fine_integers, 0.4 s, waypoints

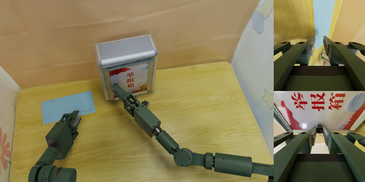R 540 68 141, 82 57 0, 0 0 -100, 21. L 498 244 33, 77 -19 -60, 63 11 77, 23. Camera 67 47 953, 49 -6 -87, -11 -99 0
54001,6773,14125,-14310,7542,-7536,2061,49767,24376,3283,16033,16255,5816,2326

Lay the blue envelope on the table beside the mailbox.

54012,6748,14124,-14306,7554,-7536,1946,48943,24273,3380,16078,16322,5781,2556
